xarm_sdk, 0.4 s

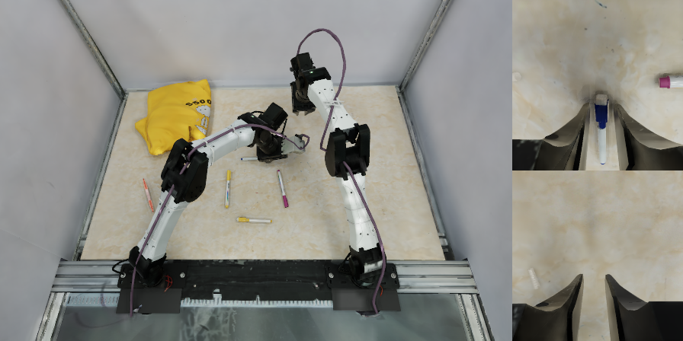R 554 -163 84, 49 1 -87, 3 -100 0, 23. L 403 -46 19, 17 -34 -92, -98 1 -18, 23. Camera -186 -51 941, 50 5 -86, 1 -100 -5
right.set_servo_cartesian([554.0, -162.7, 83.9, 179.8, -29.2, 1.7])
right.set_gripper_position(223)
left.set_servo_cartesian([402.6, -46.2, 18.8, -168.8, -19.5, -94.1])
left.set_gripper_position(223)

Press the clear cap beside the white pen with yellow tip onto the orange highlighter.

right.set_gripper_position(228)
left.set_servo_cartesian([401.2, -44.9, 40.6, -169.2, -19.4, -93.4])
left.set_gripper_position(230)
